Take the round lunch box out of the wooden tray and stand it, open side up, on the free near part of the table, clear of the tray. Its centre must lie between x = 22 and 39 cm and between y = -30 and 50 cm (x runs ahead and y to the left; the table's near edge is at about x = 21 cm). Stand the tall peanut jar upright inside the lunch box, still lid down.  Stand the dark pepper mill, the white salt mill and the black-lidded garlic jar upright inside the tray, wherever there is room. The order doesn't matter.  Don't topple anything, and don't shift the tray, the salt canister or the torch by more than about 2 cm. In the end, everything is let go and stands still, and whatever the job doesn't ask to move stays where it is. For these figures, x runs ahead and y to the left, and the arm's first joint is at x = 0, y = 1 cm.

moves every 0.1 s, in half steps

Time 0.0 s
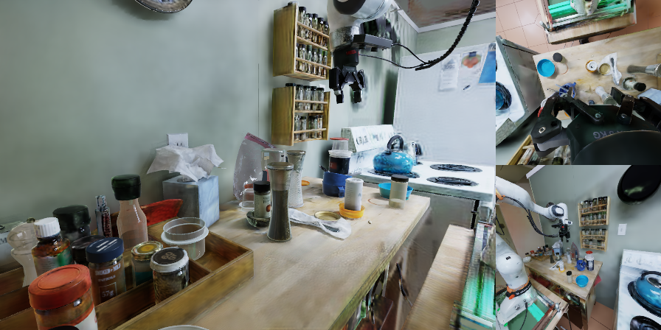C511 R581490450511599491418504444087e643409360

R493502493500500500460
R485506485500500500460
R470512471500500500460
R459516459500500500462
R444522446500500502471
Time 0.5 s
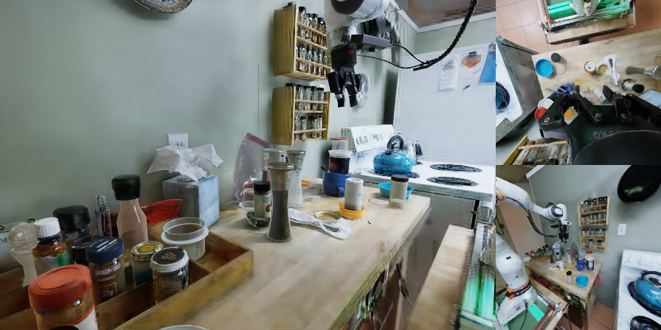C511 R578492447512599491419504442053e643409360

R435526437500498502481
R428528433501492504490
R427530431503488504500
R428530433503482505500
R428530433504476507500
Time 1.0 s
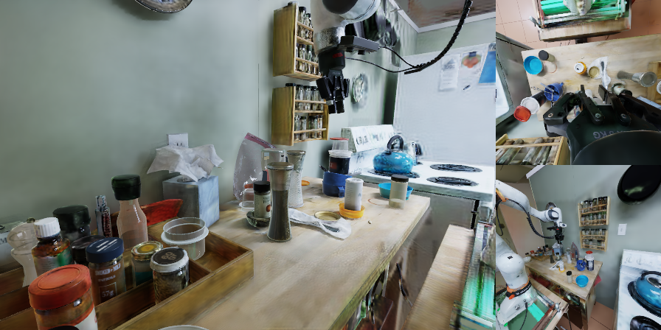C511 R565496435513599492424505435038e642409359

R428528433504470507500
R428528433502464508500
R428528435502458508500
R428530437502454508500
R426530437502452508500
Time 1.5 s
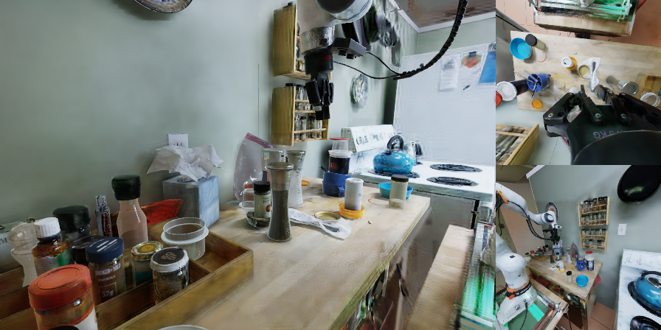C511 R551501422512599498441505419038e641409358

R427532439502450508500
R425530439502450508500
R425530441502450508500
R425530441502450508500
R426530443501450506500
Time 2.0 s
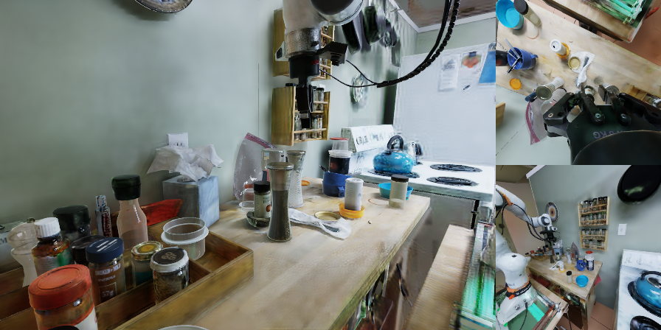C511 R538506410508600502468505405038e637409359

R426530443501450506500
R424530446503450505500
R421528448503450505500
R417526451503450505500
R415524453505448505500
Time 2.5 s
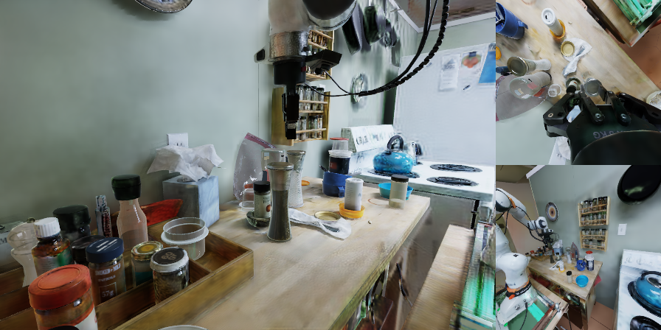C511 R525511398504600504497505400038e632410361

R413524454505448505500
R413526454505448505500
R413528454505448505500
R413532454505448505500
R413534454505450505500
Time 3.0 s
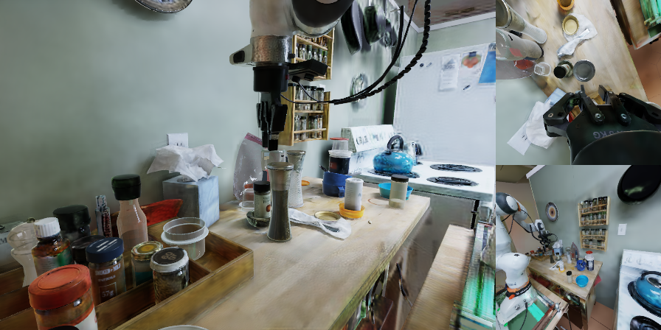C511 R512517387500600507527507404038e623411364

R413538452505450505500
R413538452503448505500
R413540452503448505500
R415542452503448505500
R415544452503452505500
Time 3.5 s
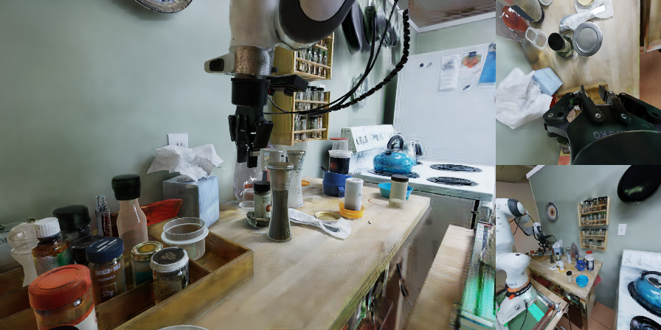C511 R499524377495600508554510416038e613414367

R415546450503454504500
R415548452503460504500
R415550452503466504500
R435536468503476504500
R439538471501482504500
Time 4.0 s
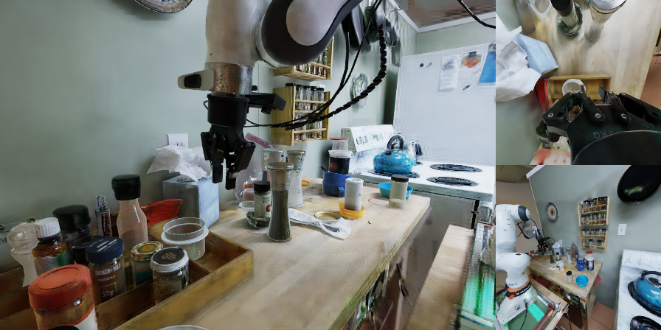C511 R488533368492599508569511429038e602420369

R446534476501486504500
R449534478501486504500
R458524482503490504500
R465524487503492504500
R470522492501494504500
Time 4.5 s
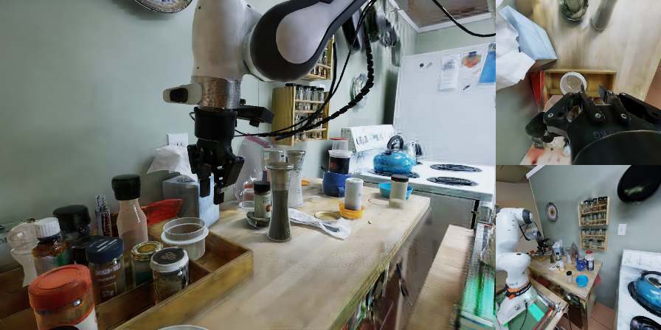C511 R483539364491599508573512433038e596424370

R472522493
R475522497
R477520496
R477518496
R477516496
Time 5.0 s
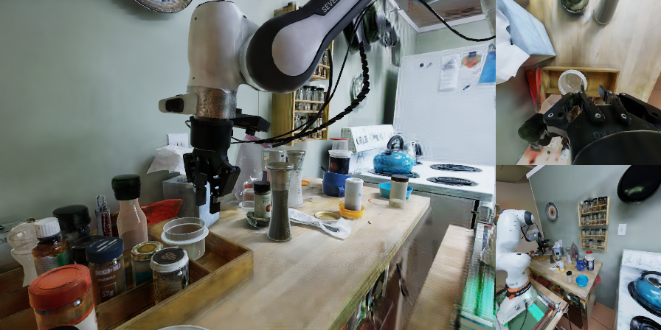C511 R481543363491599507574511434038e593426371

R477516496
R479512498
R482506502
R484502503
R485498505
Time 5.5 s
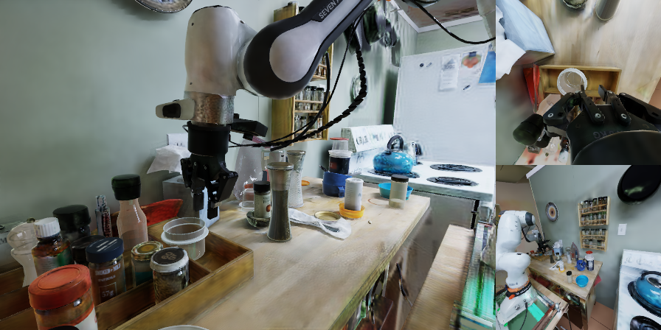C511 R480545362491599507575511435038e591427371

R487498505
R487498505
R489500504
R492502502
R496502501
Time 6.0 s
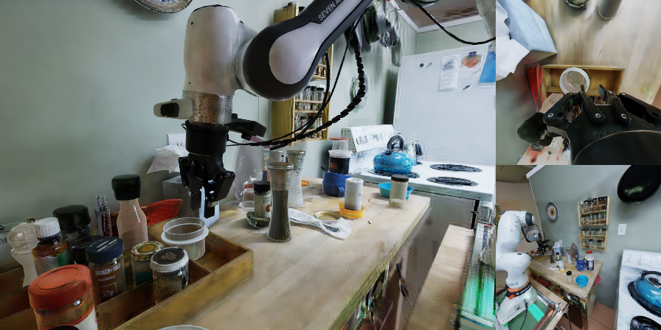C511 R478545362490599508574513434038e591427371

hold
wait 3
R496522503
R493540504
R491554504
R490544502
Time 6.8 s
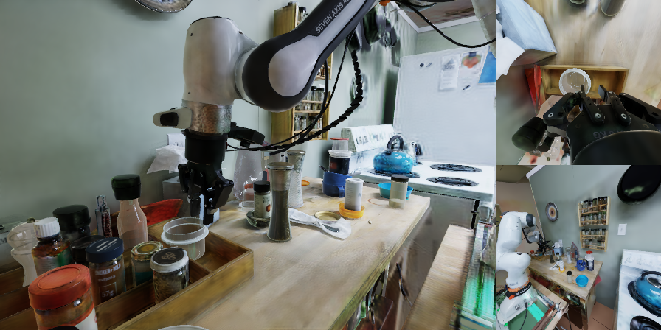C511 R478550363490599508574513434038e588429371

R490540502
R490530502
R490526502
R492524502
R492522502
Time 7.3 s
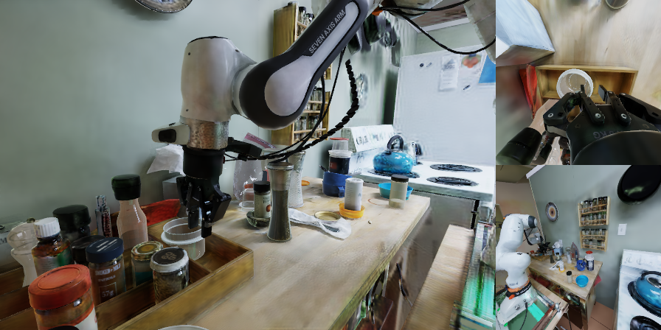C511 R476556363490599508574513434038e585432372

R492520502
R492520502
R494518501
R496512501
R496506501
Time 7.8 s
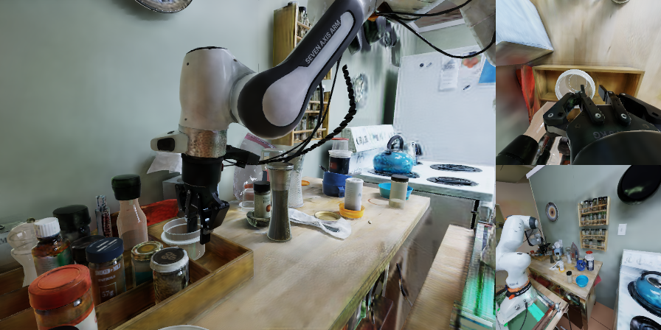C511 R476559364490599508574513434038e583434373

hold
hold
R500500500502500500462
R500500500502500500462
R500502500500500500464
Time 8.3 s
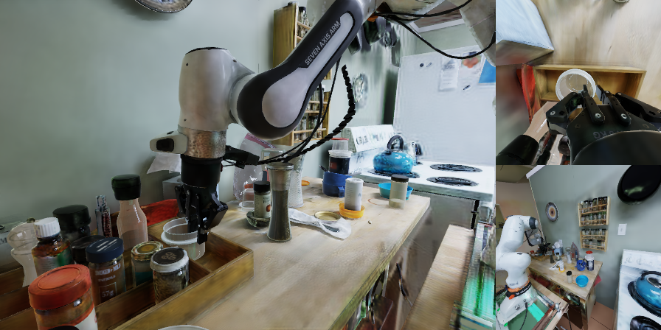C511 R475559364490599508574513434022e583434372

R500502500500500498473
R500502500500500498483
R500500500500500498492
hold
hold
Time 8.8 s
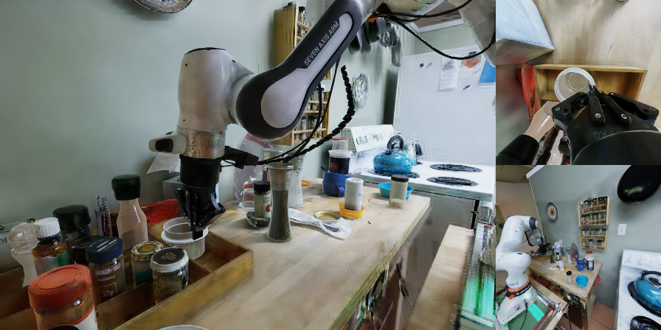C511 R475559364489599508574513434003e583435372

R504500501
R504500501
R504500501
R504500501
R504500499
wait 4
R504488499
R504478499
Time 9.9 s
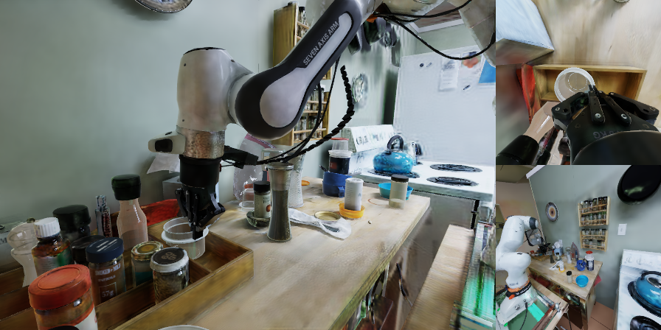C511 R475559364490599509574513434003e583435372

R504456499
R502438500
R508412500
R514396499
R538396497
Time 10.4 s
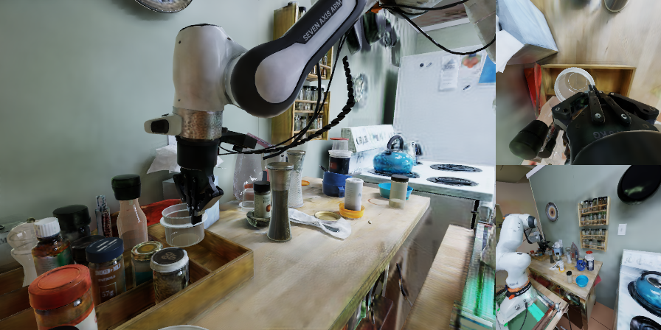C511 R475549363491599509574513433003e586431371

R558404497
R585422496
R603438496
R617454495
R624466496
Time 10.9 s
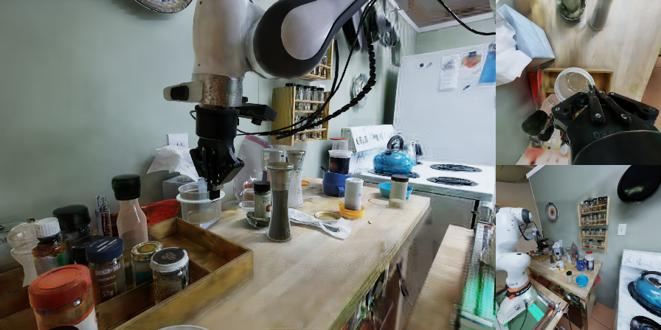C511 R486538362493599508574511433003e598422369

R624476496
R622482496499498506498
R618490497500498510498
R616494500500498510498
R614500500500498510498
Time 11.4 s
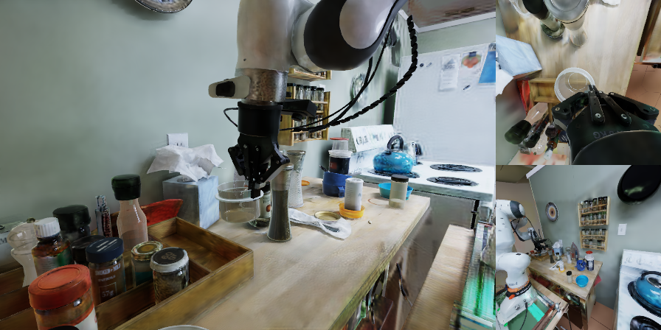C511 R506537359495600508574509433003e613414364

R612502500500498510498
R608504501502498512498
R608506501502498512498
R606508501502498512498
R606510499502498512498
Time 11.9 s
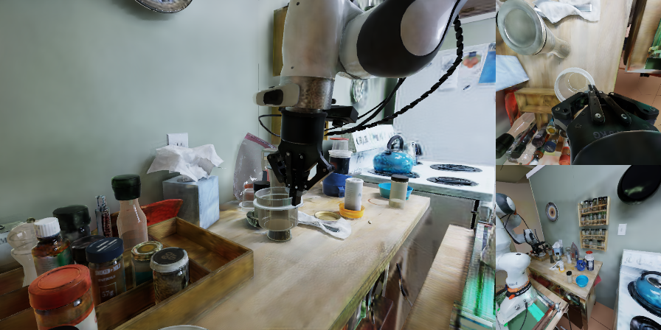C511 R525540358496600508574508433003e627411358

R602516498503498514498
R599520497503498514498
R593530498501498514498
R587538499500498512498
R560526503500498512498
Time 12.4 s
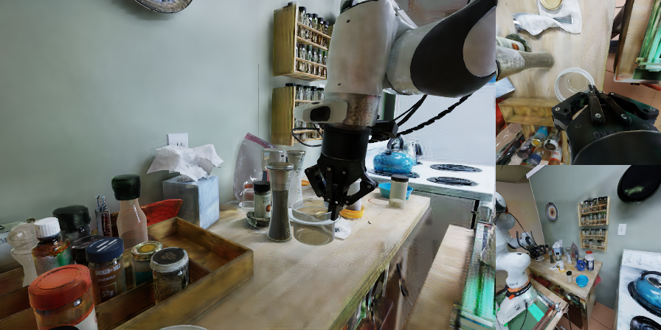C511 R542547356495600508574509433003e637410354

R544532506502498512498
R531534504500498512498
R525540503500498512498
R516530501500498512498
R508530500502498510498
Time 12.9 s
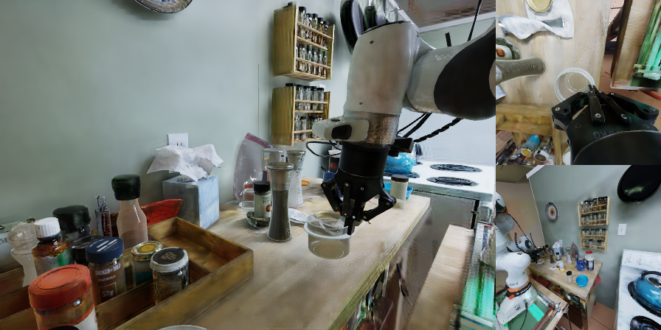C511 R549554356494600508575509434003e638410354

R498528502502500510498
R495528505502500510498
R493528507502502510498
R493526507502502510498
R493524505500502510498
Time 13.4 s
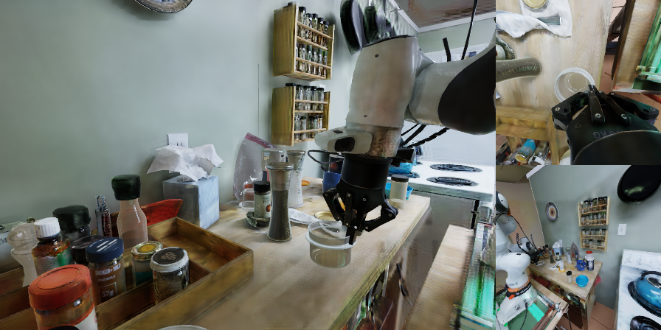C511 R550558356494599508575510435003e633410355

R493522504500502510498
R495522503500502508498
R495516503500502508498
R494508501500502508498
R492504502500502510498
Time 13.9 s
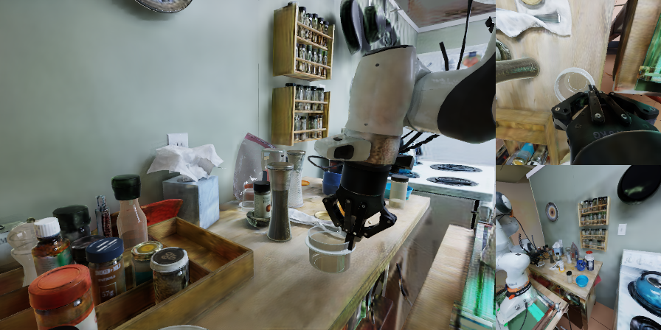C511 R550561356494599508575510434003e629410356

R494504501500500508498
R494504501500500508498
R494502501500500508498
R496502501500502508498
hold
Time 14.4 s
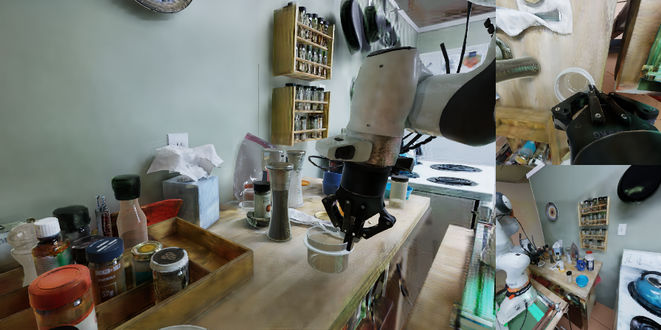C511 R549561357491599508574512434003e629410356

hold
hold
hold
hold
R500498502502500500528
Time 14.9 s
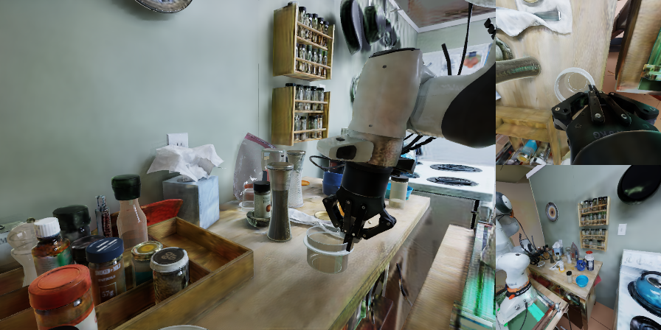C511 R549562356490599508574513434003e629410356

R500498502502500500528
R500498502500500500527
R500498502500500500523
R498496502500500500515
R498496500500500500506
